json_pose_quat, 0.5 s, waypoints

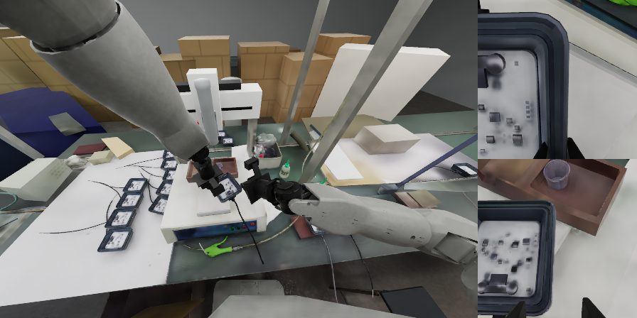R 447 36 375, 61 49 -62, 59 -80 -6, 33. L 456 171 320, -9 -13 -99, -55 83 -6, 10. Base. Camera 157 60 818, 69 1 -73, 0 -100 -1
{"right": {"position": [0.447, 0.036, 0.375], "rotation": [0.160, -0.858, -0.268, -0.407], "gripper": 0.033}, "left": {"position": [0.456, 0.171, 0.320], "rotation": [0.063, 0.284, -0.955, 0.048], "gripper": 0.010}, "base": [0.000, 0.000, 0.000]}

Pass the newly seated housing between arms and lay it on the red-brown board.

{"right": {"position": [0.445, 0.036, 0.373]}, "left": {"position": [0.444, 0.155, 0.318], "rotation": [0.058, 0.307, -0.949, 0.043], "gripper": 0.000}, "base": [0.000, 0.000, -0.001]}
